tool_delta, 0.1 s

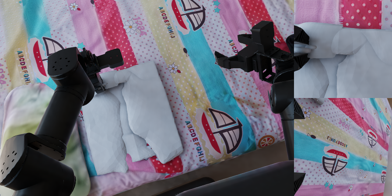R 256 766 431, -48 59 65, 81 1 59, 94. L -170 897 332, 13 99 4, 31 0 -95, 14. Camera 929, 0 95 31, 100 0 0

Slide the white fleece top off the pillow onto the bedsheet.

L500513493500499500486
